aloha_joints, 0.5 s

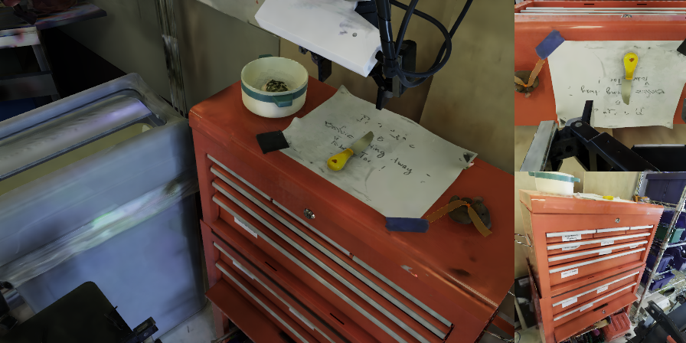R joints 7 11 -5 -94 4 118 -6, 677 42 173, 22 6 -97, -13 99 3, 83. Camera 241 -267 532, 47 54 -70, 75 -66 0
[0.125, 0.198, -0.083, -1.644, 0.069, 2.061, -0.113, 1.00]

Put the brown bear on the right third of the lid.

[0.169, 0.133, -0.067, -1.690, 0.009, 2.087, 0.003, 1.00]
